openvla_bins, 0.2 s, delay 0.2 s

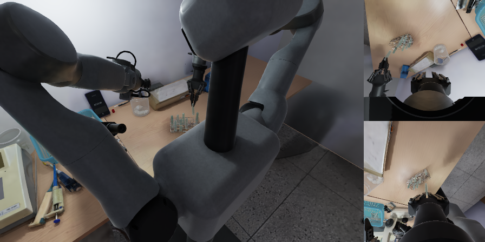R 54 -78 892, -14 92 36, 90 27 -35, 10. L -165 -168 880, 14 -7 99, -98 -13 13, 28. Camera 733, 0 -73 -69

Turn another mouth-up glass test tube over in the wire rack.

128 129 128 128 128 128 0 128 128 128 128 128 131 81
